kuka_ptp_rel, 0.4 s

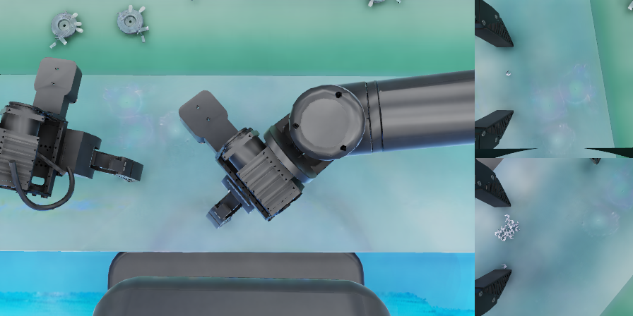R joints -72 -31 104 -117 -138 35 -66, 229 -24 -4, -4 5 -100, 65 -75 -7, 98. L joints -97 70 -130 -128 135 29 51, 264 209 -4, -1 -9 -100, -18 -98 9, 99. Camera 150 -6 850, 15 0 -99, 1 -100 0

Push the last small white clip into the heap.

R: PTP_REL {A1 4.38, A2 3.79, A3 -1.40, A4 -1.22, A5 -0.41, A6 -8.07, A7 -5.70}
R: GRIP(97.6)
L: PTP_REL {A1 -0.04, A2 0.05, A3 -0.01, A4 -0.11, A5 -0.04, A6 -0.08, A7 0.04}
L: GRIP(98.2)
